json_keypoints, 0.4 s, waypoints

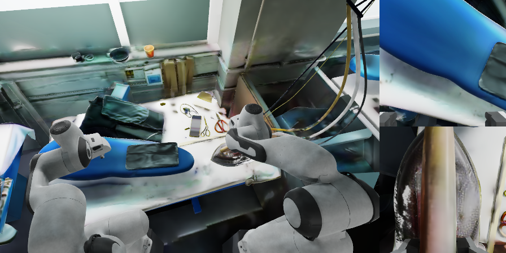R 436 -222 262, 1 0 -100, 90 43 1, 29. L 288 473 337, 3 1 -100, 52 -86 0, 78. Camera -116 25 1210, 57 1 -82, 2 -100 0
{"right": {"points": [435.5, -222.3, 382.3, 414.2, -232.6, 262.1, 458.7, -211.4, 262.5]}, "left": {"points": [284.5, 471.4, 456.6, 313.1, 431.0, 336.8, 262.5, 514.9, 336.5]}}

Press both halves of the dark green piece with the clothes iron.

{"right": {"points": [434.0, -63.3, 394.2, 424.6, -65.4, 274.1, 444.0, -60.3, 274.2]}, "left": {"points": [284.7, 471.7, 456.6, 313.3, 431.2, 336.8, 262.7, 515.1, 336.5]}}
